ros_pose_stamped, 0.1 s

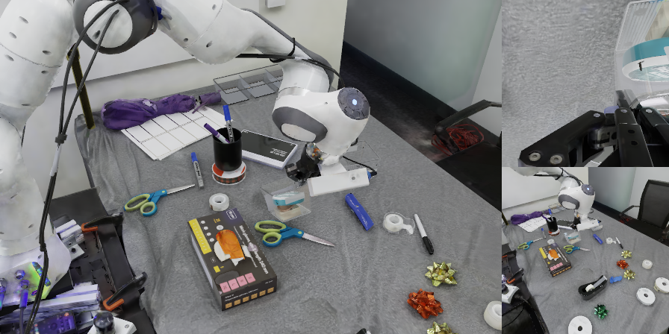R 630 -64 125, 2 46 -89, -99 15 6, 4. Camera 113 -830 882, 35 71 -61, 90 -45 -1
pose: {position: {x: 0.6298, y: -0.0640, z: 0.1250}, orientation: {x: -0.628, y: 0.742, z: 0.174, w: 0.159}}
gripper: {position: 0.0037}

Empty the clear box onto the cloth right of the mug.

pose: {position: {x: 0.6241, y: -0.1014, z: 0.1285}, orientation: {x: -0.624, y: 0.762, z: 0.128, w: 0.117}}
gripper: {position: 0.0003}
